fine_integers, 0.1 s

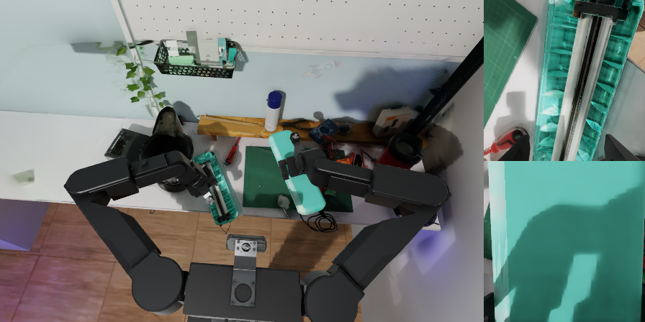R 431 -161 234, 33 12 -94, 35 -94 1, 96. L 378 148 138, 14 -34 -93, -54 76 -36, 51. Camera -86 2 1149, 50 3 -86, 6 -100 0
43056,-16076,23445,-29872,-5493,-5449,9643,37787,14758,13802,-8980,29207,-5843,5111

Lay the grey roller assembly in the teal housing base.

43295,-14152,21686,-29806,-5617,-5241,8393,37509,15544,16384,-10251,28627,-6911,5204
